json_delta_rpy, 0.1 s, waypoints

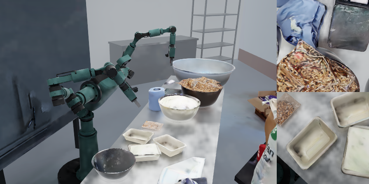R 628 -316 303, 38 43 -82, 67 -74 -8, 86. L 617 490 355, -1 -1 -100, -30 95 -1, 86. Base. Camera 1177 -1610 876, -36 87 -34, 92 38 0

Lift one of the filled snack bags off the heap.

{"right": {"position": {"x": -0.9, "y": 0.2, "z": 0.8}, "rotation": {"roll": 0.3, "pitch": 0.1, "yaw": 0.4}}, "left": {"position": {"x": -0.1, "y": -0.1, "z": -0.1}, "rotation": {"roll": -0.3, "pitch": 0.1, "yaw": 0.3}}, "base": {"forward": 5.8, "left": -8.4, "turn_left": 0.0}}
